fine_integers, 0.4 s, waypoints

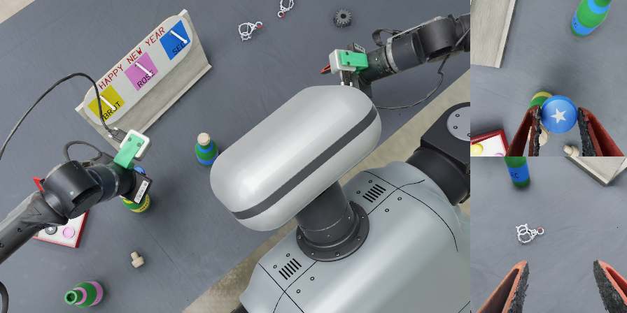R 245 -273 196, 42 57 -71, 81 -59 1, 47. L 346 159 217, 12 -33 -94, -94 -35 1, 27. Camera 90 121 1064, 18 -15 -97, -64 -76 0
24519,-27276,19626,-23365,-11901,-9746,4722,34611,15857,21714,23861,-16566,4231,2722

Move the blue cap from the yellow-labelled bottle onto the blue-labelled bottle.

24519,-27280,19631,-23374,-11892,-9755,4760,33614,4476,21473,22922,-17649,4302,0
